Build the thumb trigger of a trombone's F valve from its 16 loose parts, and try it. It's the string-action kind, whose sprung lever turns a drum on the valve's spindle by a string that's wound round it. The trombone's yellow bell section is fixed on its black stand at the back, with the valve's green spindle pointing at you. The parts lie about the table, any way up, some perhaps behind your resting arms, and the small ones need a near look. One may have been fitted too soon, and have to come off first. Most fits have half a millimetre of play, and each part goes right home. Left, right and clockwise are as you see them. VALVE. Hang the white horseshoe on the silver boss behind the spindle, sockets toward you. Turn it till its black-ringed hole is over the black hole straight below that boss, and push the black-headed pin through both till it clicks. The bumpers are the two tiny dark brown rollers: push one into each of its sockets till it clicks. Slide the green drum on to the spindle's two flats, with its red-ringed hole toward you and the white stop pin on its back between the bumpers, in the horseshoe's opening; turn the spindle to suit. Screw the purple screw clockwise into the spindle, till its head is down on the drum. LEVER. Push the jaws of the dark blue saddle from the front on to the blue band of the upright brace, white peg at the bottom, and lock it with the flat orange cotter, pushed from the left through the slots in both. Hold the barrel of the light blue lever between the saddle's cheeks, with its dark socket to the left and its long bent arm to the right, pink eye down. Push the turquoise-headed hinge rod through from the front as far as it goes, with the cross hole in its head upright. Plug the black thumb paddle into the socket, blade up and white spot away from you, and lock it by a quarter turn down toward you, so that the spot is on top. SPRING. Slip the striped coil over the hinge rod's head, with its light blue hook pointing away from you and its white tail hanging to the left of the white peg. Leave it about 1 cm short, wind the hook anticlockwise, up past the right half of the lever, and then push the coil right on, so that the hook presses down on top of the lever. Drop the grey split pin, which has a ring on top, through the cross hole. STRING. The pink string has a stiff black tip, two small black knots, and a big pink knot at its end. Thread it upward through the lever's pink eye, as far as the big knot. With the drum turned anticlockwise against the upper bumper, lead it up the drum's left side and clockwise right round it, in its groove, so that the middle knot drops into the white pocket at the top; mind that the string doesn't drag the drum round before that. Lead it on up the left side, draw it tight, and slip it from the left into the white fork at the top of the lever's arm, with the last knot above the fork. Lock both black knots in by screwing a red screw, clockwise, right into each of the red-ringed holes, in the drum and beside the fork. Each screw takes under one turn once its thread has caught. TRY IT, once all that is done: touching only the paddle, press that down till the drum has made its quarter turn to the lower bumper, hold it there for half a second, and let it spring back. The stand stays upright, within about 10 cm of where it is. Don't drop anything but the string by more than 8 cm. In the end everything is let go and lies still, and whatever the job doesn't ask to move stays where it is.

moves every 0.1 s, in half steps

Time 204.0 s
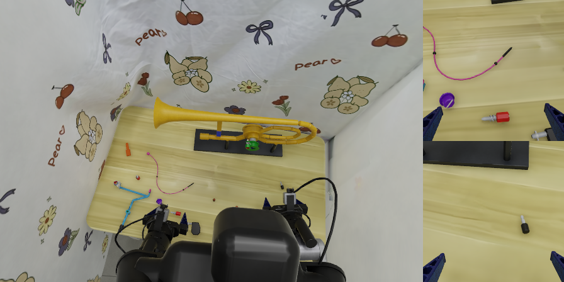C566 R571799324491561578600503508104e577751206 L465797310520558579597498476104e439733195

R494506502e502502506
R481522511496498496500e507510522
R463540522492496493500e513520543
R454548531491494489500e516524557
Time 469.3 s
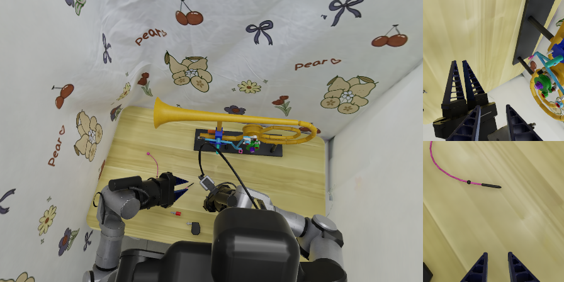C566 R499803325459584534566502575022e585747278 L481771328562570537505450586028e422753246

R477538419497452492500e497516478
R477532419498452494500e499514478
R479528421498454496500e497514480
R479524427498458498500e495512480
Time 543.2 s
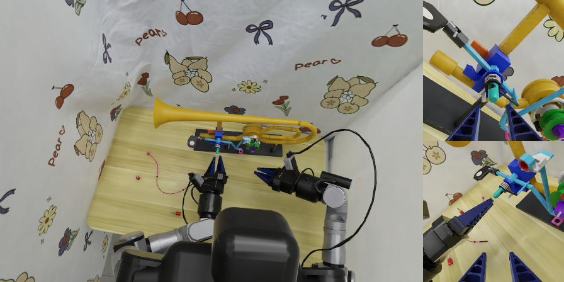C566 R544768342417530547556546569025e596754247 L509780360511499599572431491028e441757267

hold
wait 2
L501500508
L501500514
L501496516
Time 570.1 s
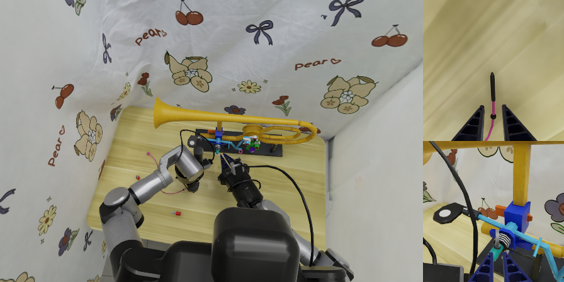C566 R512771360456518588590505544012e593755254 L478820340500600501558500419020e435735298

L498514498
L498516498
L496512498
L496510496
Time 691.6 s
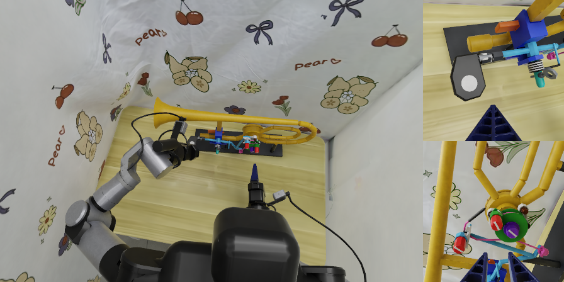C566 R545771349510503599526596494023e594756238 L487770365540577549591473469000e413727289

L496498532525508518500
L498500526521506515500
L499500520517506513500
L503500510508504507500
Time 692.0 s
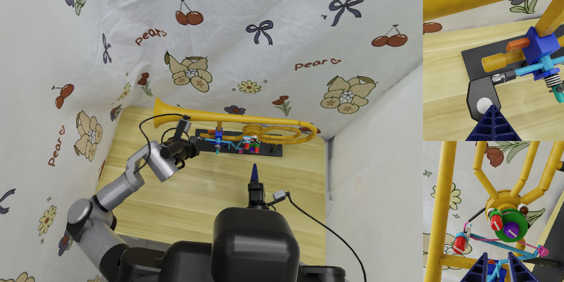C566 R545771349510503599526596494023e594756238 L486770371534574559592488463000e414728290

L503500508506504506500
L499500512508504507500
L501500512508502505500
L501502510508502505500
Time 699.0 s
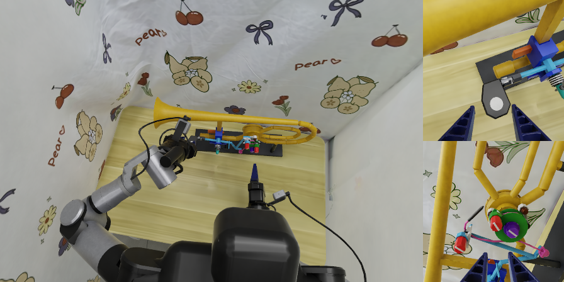C566 R545771349510503599526596494023e594756238 L482762370530569566591501458039e411725288

done
